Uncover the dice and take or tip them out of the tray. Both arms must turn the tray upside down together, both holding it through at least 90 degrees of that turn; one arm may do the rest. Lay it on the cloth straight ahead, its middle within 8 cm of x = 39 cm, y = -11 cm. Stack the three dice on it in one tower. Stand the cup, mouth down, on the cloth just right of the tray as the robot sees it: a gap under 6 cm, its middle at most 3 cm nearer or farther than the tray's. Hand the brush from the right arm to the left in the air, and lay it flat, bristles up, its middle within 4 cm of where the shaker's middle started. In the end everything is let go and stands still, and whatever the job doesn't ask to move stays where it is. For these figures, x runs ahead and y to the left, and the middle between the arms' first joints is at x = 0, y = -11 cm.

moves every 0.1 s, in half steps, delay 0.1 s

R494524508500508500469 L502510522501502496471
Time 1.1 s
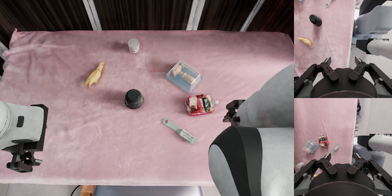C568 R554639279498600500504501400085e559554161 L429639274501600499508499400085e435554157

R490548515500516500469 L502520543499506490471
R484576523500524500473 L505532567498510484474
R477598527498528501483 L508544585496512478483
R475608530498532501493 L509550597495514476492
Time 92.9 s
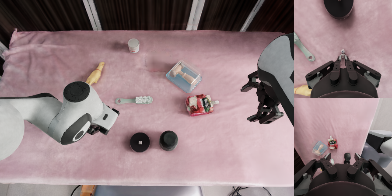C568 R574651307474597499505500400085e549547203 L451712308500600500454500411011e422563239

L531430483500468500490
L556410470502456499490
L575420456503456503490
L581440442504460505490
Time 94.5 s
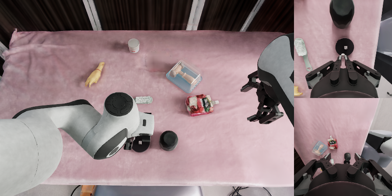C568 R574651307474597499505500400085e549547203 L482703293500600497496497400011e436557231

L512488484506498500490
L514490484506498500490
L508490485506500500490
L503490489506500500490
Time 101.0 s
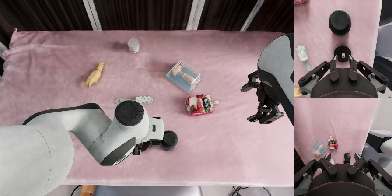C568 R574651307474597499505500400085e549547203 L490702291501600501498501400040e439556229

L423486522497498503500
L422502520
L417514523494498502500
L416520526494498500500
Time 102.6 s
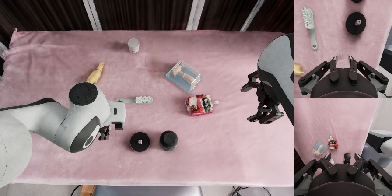C568 R574651307474596499505500400085e549547203 L458701302498600501506501400040e431555228

L481520522
L487520520
L490520517
L496518516
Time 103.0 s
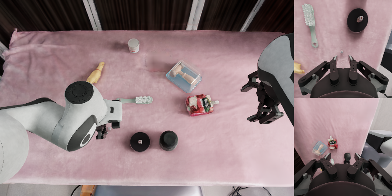C568 R574651307474596499505500400085e549547203 L456702303498600501506501400040e430555228

L498518515
L500518515
L499516513
L499516511
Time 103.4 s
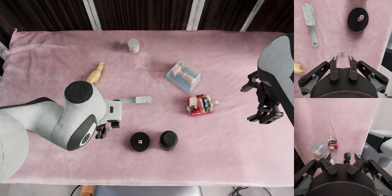C568 R574651307474596499505500400085e549547203 L456702304499600501505501400040e430556229

L498512509
L500508506
hold
hold
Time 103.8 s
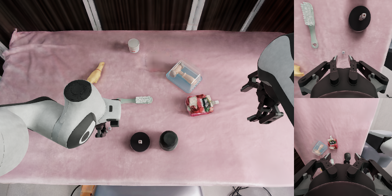C568 R574651307474596499505500400085e549547203 L455704305500600500504500400040e428557232

L501496498
L499494498
L499494496
L499494496
L499494496
L499494496
L499494496
L499496496
L501496496
L500498494
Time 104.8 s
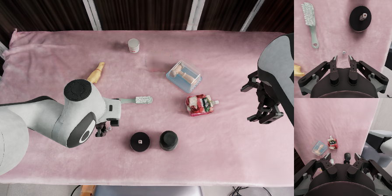C568 R574651307474596499505500400085e549547203 L455704306500600500504500400040e428558232

L500498494
L500500494
L501500496
hold
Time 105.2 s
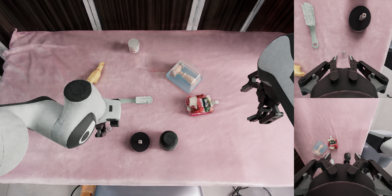C568 R574651307474596499505500400085e549547203 L455704305500600500503500400040e429557231

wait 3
L506504500498506501500
L511506501498514501500
L515512500498524501500
L517518501498532501500
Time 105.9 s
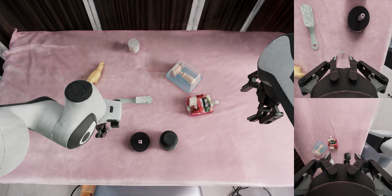C568 R574651307474596499505500400085e549547203 L456704305500600500500500400040e429557231

L515524502498528501500
L513532503498522499500
L509538504498514499500
L506544507499508498500
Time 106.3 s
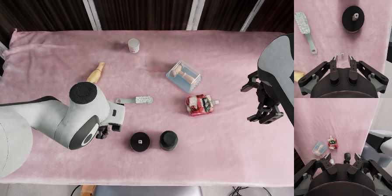C568 R574651307474596499505500400085e549547203 L458705304499600500488500401040e429558232

L502544508
L497544505
L498536507
L500528508
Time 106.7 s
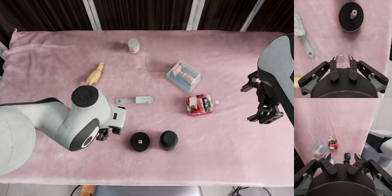C568 R574651307474596499505500400085e549547203 L458708303499600500485500401040e429559234

L501522510
L503518510
L503516510
L503514510
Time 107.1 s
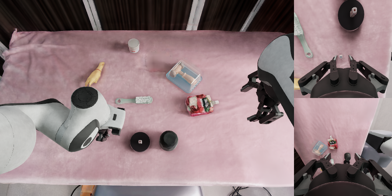C568 R574651307474596499505500400085e549547203 L458710303499600500484500401040e428560236

L503512510499498498460
L502506508499498498460
L502502506500498500463
L501500502500500500472
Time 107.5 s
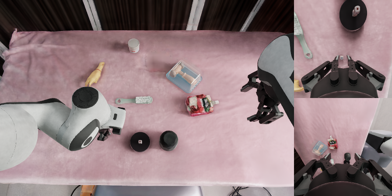C568 R574651307474596499505500400085e549547203 L458712304500600500485500401024e428561238

L498498501500500500481
L499498498500500500489
L499498498500500500489
L499498498500500500489
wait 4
L499474498
L500452500500496500490
L518418491500492500490
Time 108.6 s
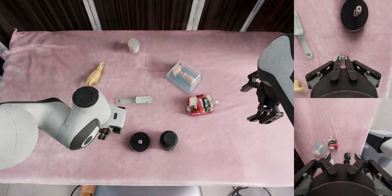C568 R574651307474596499505500400085e549547203 L459712304500600500486500401011e428561237

L533390478499490502490
L551406459497492503490
L563432443497494505490
L568464431497494505490
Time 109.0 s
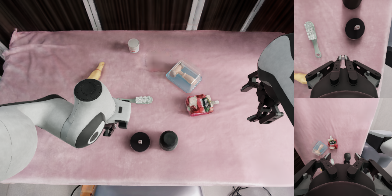C568 R574651307474596499505500400085e549547203 L466700305502600502492502400011e431557230

L546486441495494504490
L545496446495494504490
L543500453495492504490
L544500456497492503490
